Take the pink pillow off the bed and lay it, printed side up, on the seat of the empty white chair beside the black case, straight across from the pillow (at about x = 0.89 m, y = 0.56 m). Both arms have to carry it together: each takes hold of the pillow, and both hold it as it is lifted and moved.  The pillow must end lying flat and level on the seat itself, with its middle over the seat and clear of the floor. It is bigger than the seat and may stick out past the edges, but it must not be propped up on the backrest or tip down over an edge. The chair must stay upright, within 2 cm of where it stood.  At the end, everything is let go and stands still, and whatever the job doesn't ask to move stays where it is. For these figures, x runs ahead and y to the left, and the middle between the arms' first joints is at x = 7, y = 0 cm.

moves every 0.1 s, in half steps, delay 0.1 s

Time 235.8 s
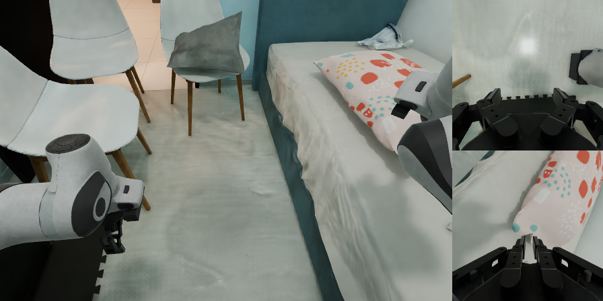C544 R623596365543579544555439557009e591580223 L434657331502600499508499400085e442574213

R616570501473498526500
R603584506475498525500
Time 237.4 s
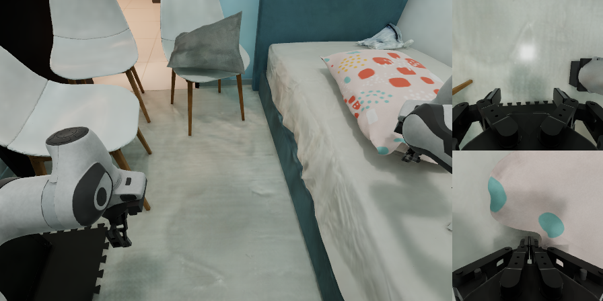C544 R636633384516596522555473579001e598573253 L439656336511599499511498401085e440571219

R426494556500484500499 L580472577488488461500
R428492564501484502499 L589472586488488457500
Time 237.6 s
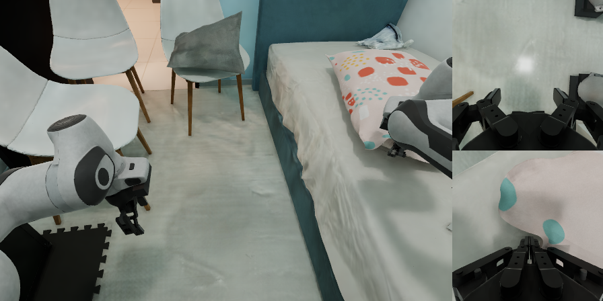C544 R627633389515596523549473582001e597572256 L446653343524597497514493401085e438568228

R428492573501482502499 L593472584487486455500
R431492578501482502499 L594474581486486453495
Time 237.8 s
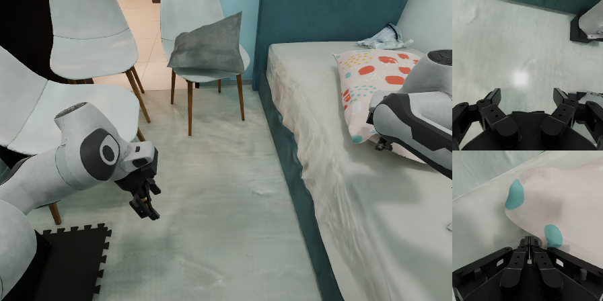C544 R621632394514596524546473585001e595571260 L453651350535593495517488402085e437566236

R435492582500484500499 L593476580484486454495
R440492587503486501499 L593480580483486455500
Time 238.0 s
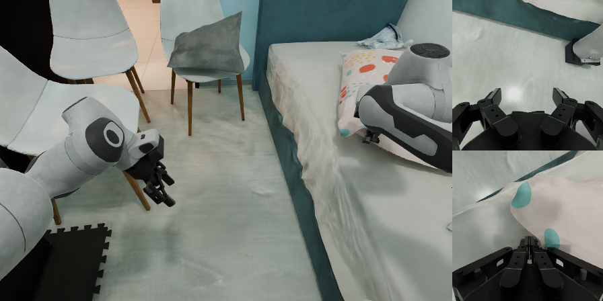C544 R614632401512596525540473588001e592570266 L463648358551586493520480404083e437565246

R447492583504488500499 L595482576483484455500
R469494553504492500499 L553488544490490473500
